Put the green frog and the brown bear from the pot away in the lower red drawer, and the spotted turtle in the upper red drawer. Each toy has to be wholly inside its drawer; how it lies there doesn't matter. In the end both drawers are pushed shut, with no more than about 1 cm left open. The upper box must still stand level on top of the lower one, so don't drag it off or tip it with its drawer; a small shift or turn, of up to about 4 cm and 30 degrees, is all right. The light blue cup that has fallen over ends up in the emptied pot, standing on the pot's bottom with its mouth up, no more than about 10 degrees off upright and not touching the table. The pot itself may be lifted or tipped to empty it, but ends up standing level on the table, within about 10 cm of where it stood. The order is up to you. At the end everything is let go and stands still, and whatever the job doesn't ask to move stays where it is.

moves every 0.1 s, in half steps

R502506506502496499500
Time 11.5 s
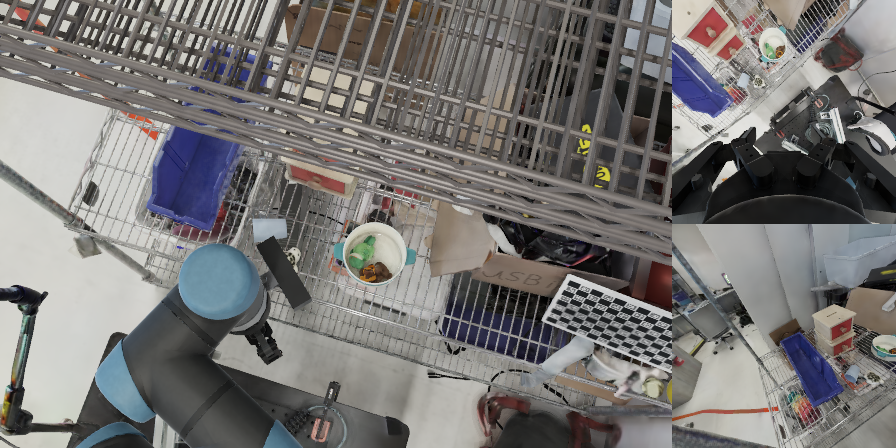C574 R472743283500600501551501414085

R503514515503492498500
R507530534508482494500
R509548550510472490500
R513570574515460487500
R517588593518448485500
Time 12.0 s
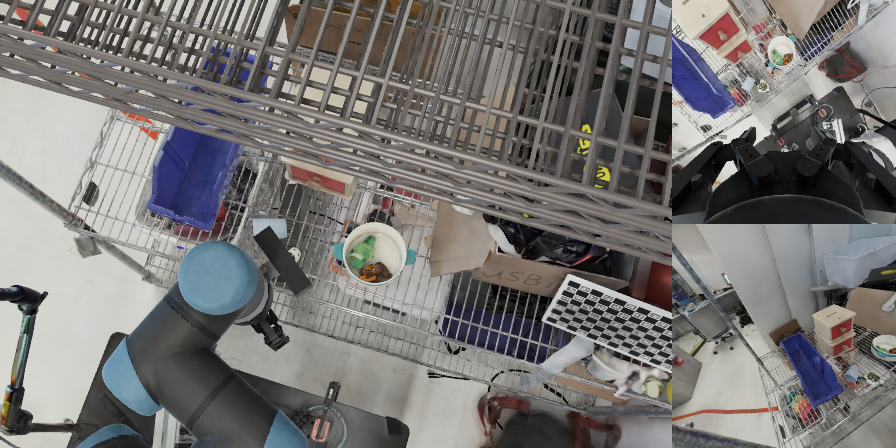C574 R474747289504600505560502420085

R520600608522440482500
R521608617524436478500
R521612620525434477500
R519614621525432477500
R517606611522438479500
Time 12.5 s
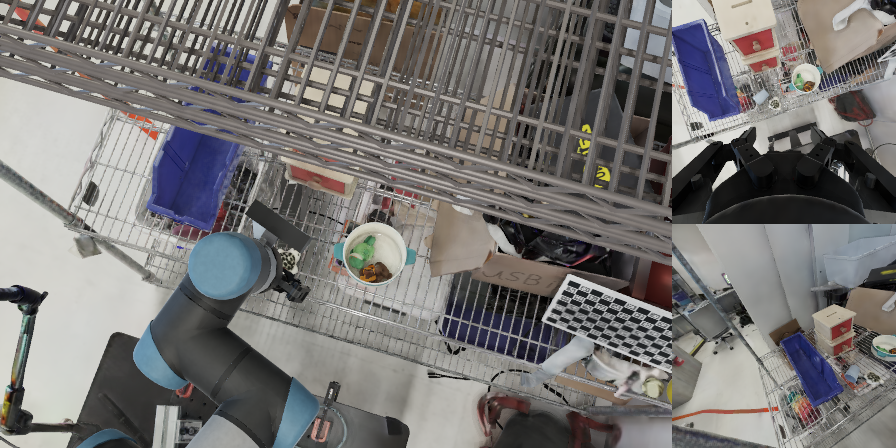C574 R478762307510597521583503444085

R514596600522444482500
R511578578517456486500
R505562560512466489500
R502542538507476493500
R498528521505486497500
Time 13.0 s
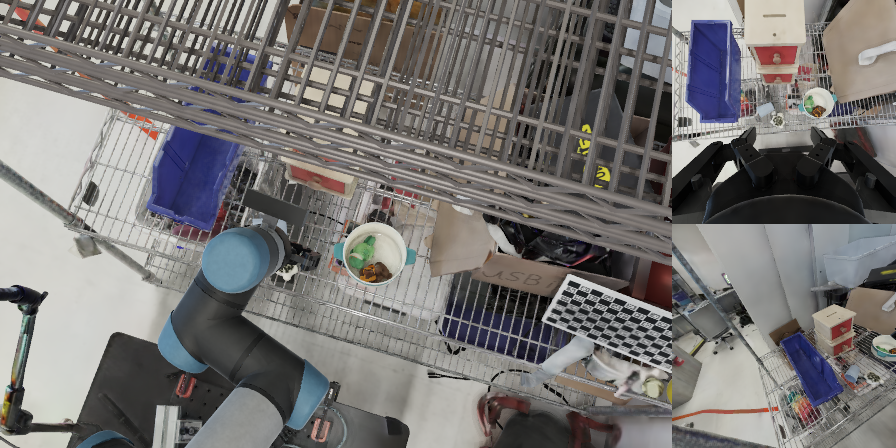C574 R480773318512594531593500464085

R497518510502492499500
R497512502
R496508501
R496508498
R496506498
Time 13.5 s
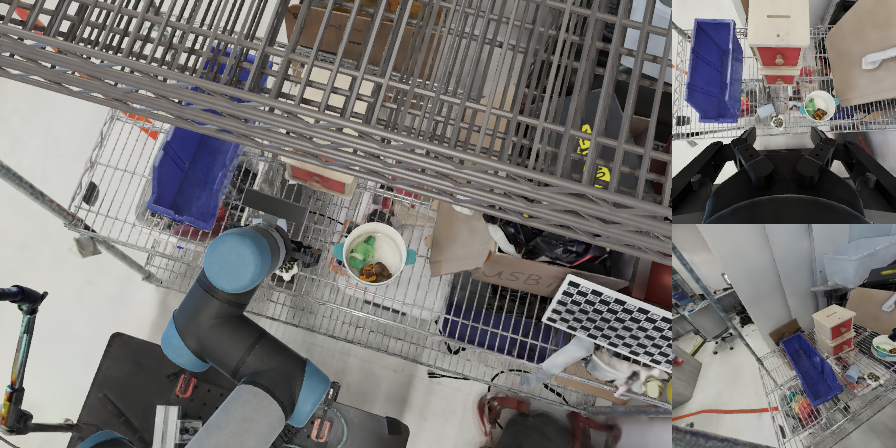C574 R480774319512594532594500466085

R496504498
R497502500
hold
hold
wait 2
R505506511502500499467
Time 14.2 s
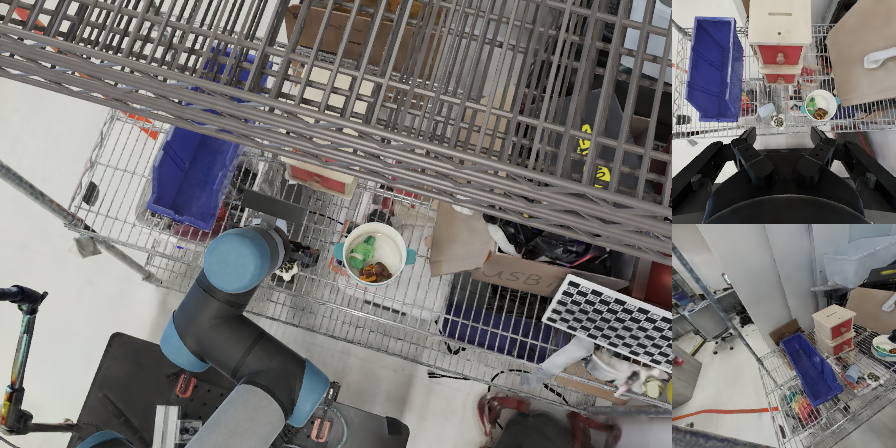C574 R479775319511594532594500466085

R509510523503500498467
R519524555509500496467
R527536584515500494490
R538552620521500492480
R546564649527500490500
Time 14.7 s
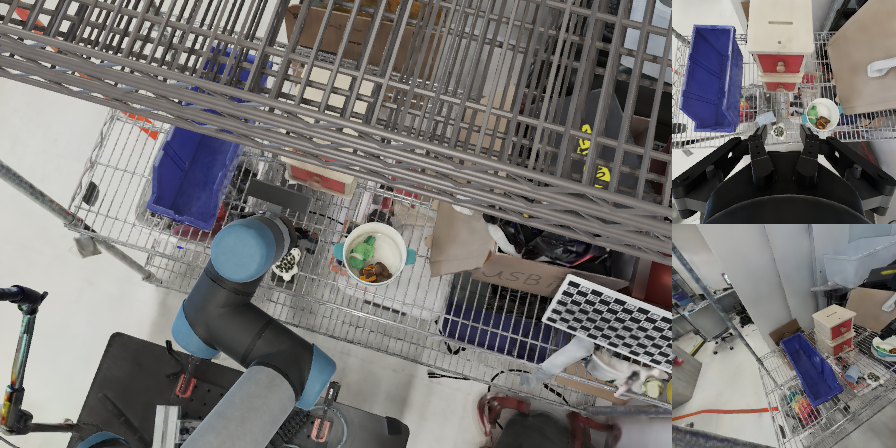C574 R482779328513592537594500467052

R550574668529502489500
R554580680532502490500
R550580668529502489500
R547578653526500492500
R539574624520500493500
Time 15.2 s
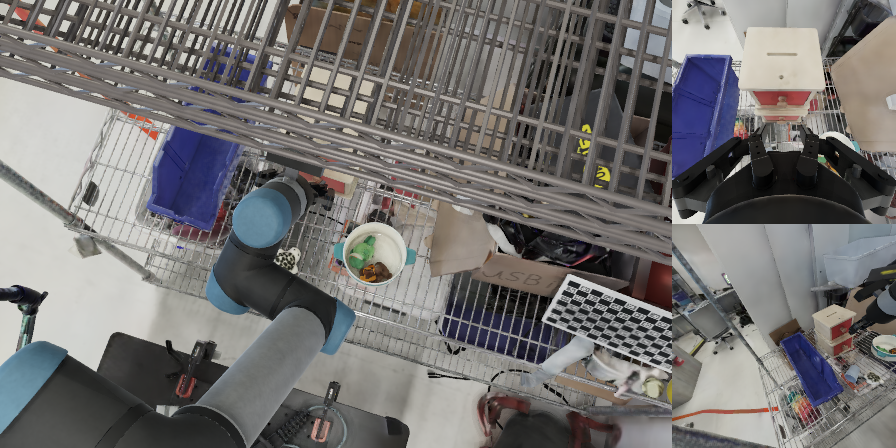C574 R490791353518585550594500466052

R533572602514500495500
R525564578509500496500
R521558561506500498500
R514540541
R510526525
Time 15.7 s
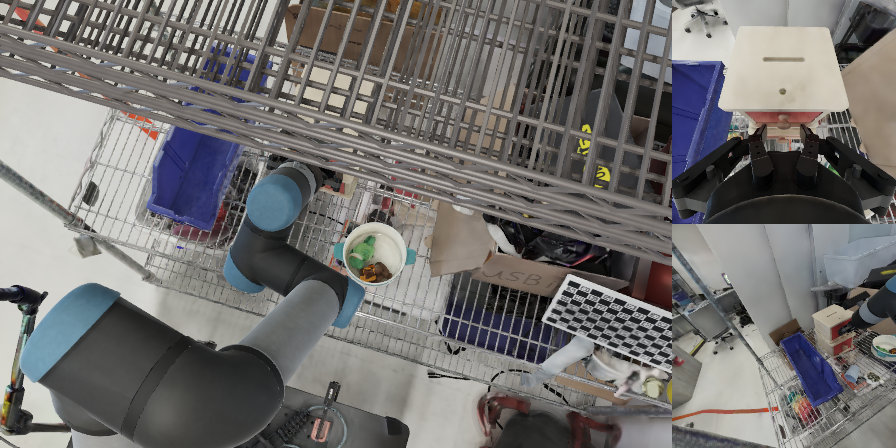C574 R493801364519582553594500466052

R506512515
R504504509
R502500506
R503498505
R502498503
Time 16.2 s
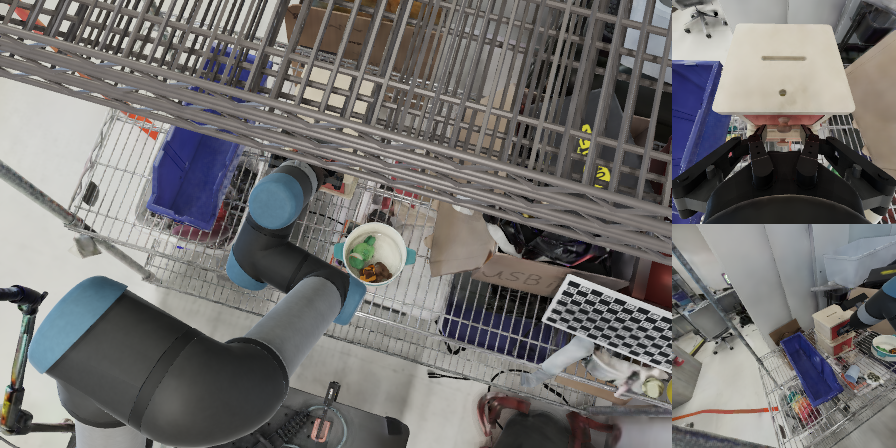C574 R493802365519582554594500466052

hold
hold
hold
hold
R500500500500500500460
R499500498500500500460
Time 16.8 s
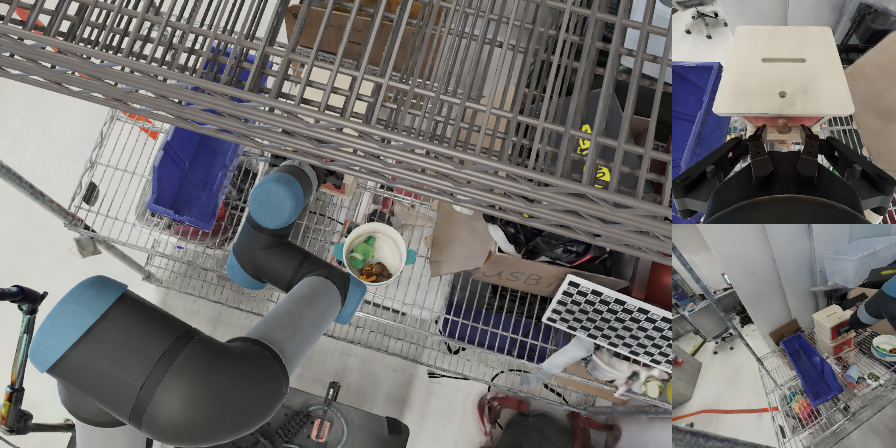C574 R494802366519582554594500466052

R500500497500500500460
hold
R494500485500500500461
R489500471500500500477
R479500442500500500478
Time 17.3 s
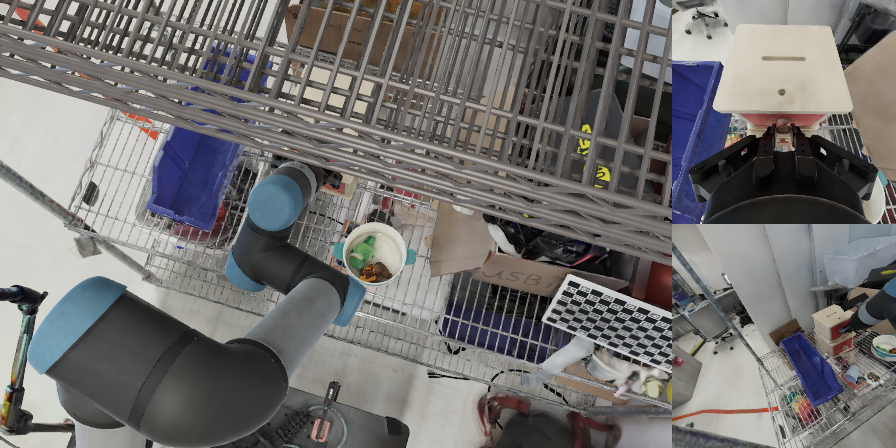C574 R493802364519582554594500466022

R471500418500500500478
R465500398500500500478
R459500387
R463500396
R469500407
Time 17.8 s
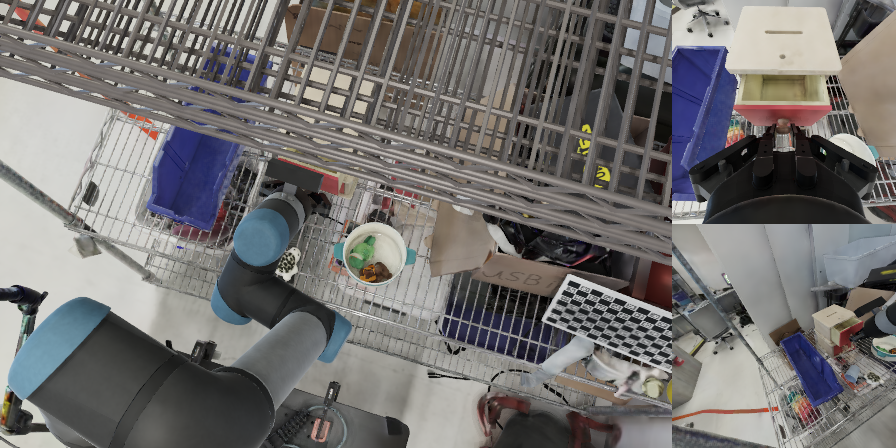C574 R488802350519582554594500466022

R478500435
R487500458
R493500476
R498500487
R501500494
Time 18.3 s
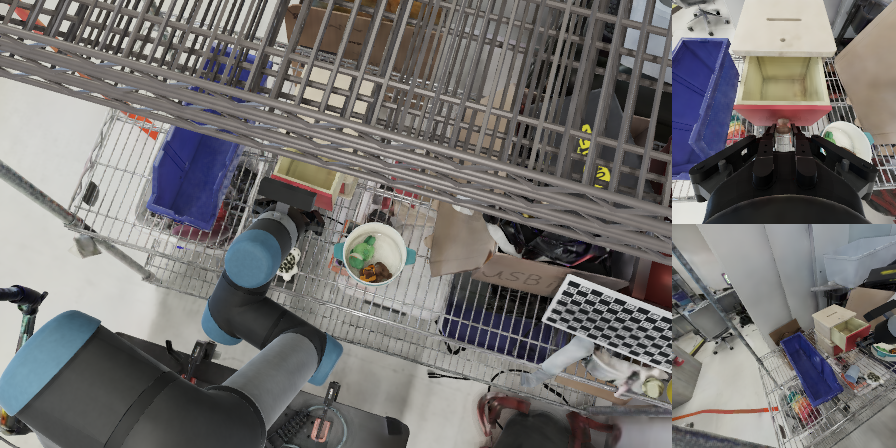C574 R485802344519582554594500466022

hold
hold
R502500503
R502500503
R502498503
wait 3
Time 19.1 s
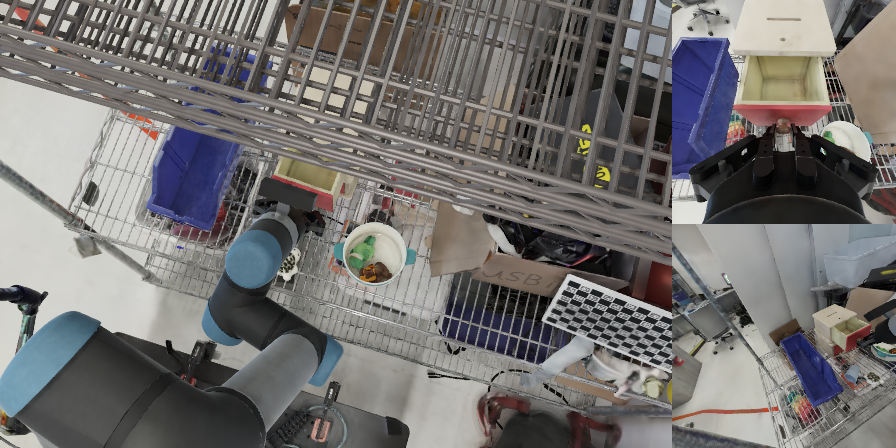C574 R486802343519582554594500466022

hold
hold
hold
R498500501500500500534
R498500501500500500534
R495490493500500500534
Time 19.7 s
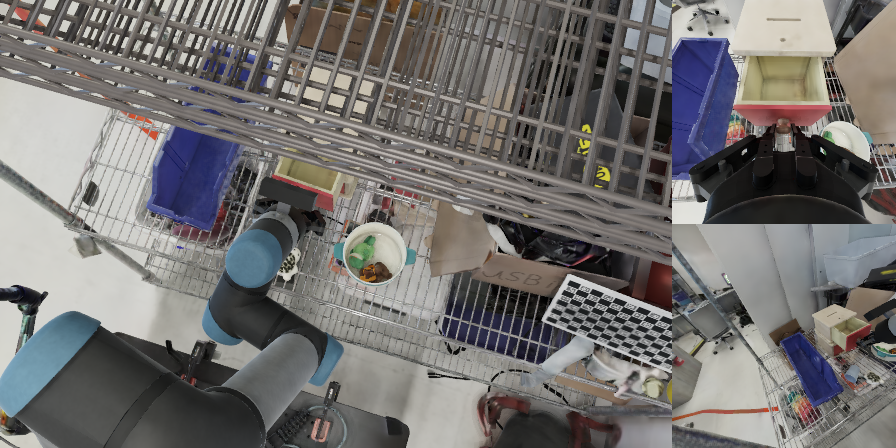C574 R486802344519582554594500466025

R494482487500500500534
R488474469494490499527
R484470453490480500512
R484492445480464499500
R484516443474450498500
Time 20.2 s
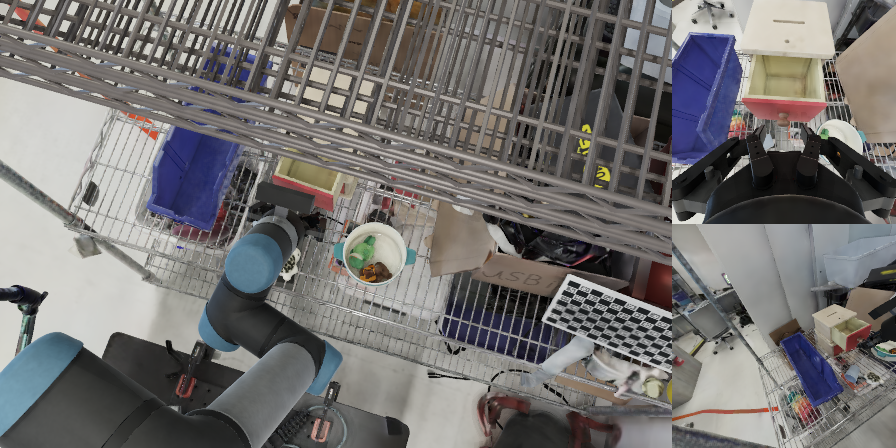C574 R485799339516584552596498473056

R486546439464432498500
R487568436460418499500
R487584433454408498500
R486590432453402499500
R488594430451400500500
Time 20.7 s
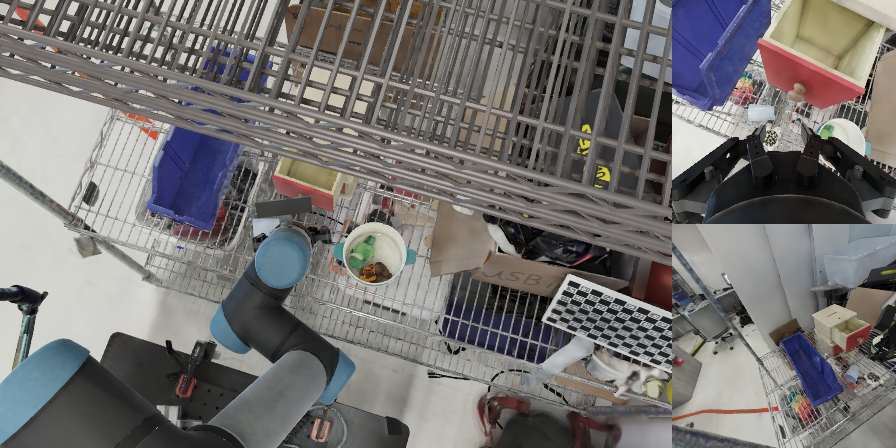C574 R483808330499593536599495515056

R488596430450400499500
R489590436454408501500
R493582441458416500500
R494566453466432500500
R493550463473446500500
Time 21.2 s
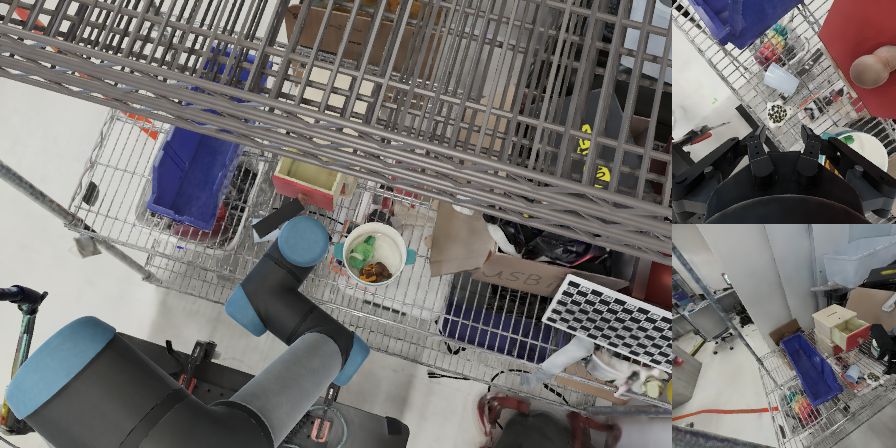C574 R482821321489599511582503558056

R493534476483464500500
R494520485488478501500
R494512492494488502500
R495508496497494502500
R496506498
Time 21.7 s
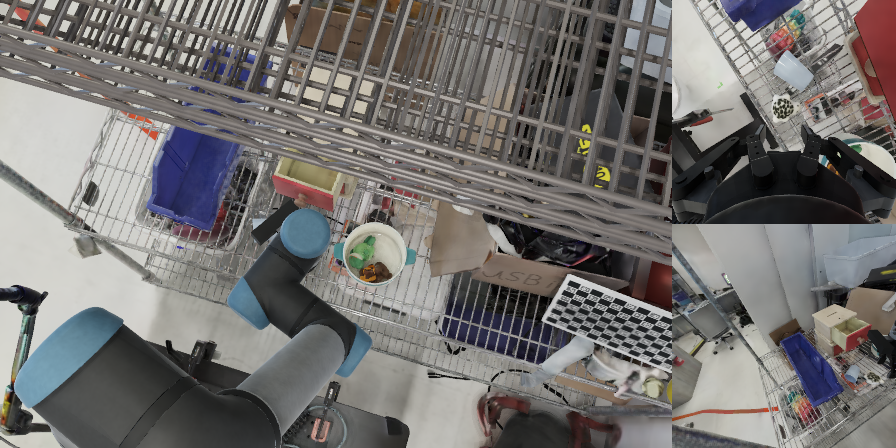C574 R482824319488599504574507567056

R496504498
R496504498
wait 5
R497510500
R497520500
R494540499
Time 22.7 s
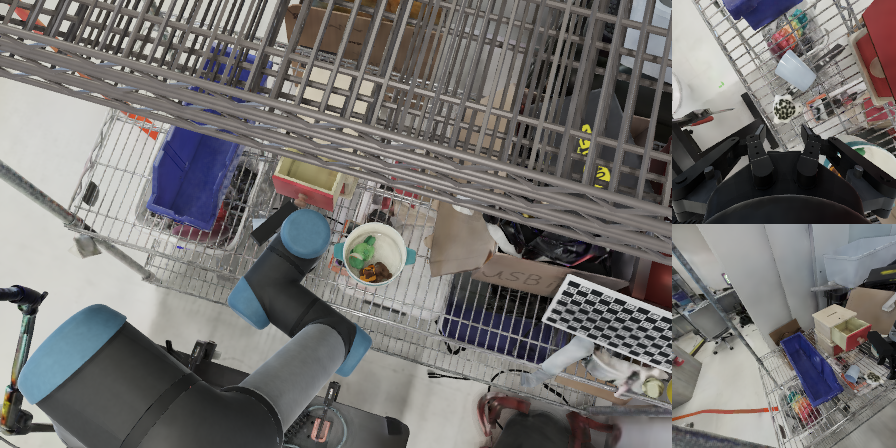C574 R481825319487599503574507567056

R493556500
R493568500
R491574501
R491568501
R493560500
